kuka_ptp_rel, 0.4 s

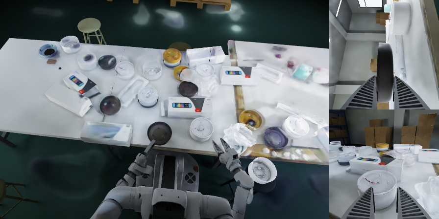R joints -121 -8 37 -141 13 -35 46, 450 -307 166, 87 35 -34, 37 -93 -1, 51. L joints 135 33 6 -123 74 -1 23, 406 126 123, 91 -41 0, 0 0 -100, 36. Camera -112 25 1411, 53 3 -85, 10 -99 2

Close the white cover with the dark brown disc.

R: GRIP(52.0)
L: PTP_REL {A1 -0.11, A2 0.17, A3 -0.22, A4 0.28, A5 -4.51, A6 -1.84, A7 0.01}
L: GRIP(25.4)
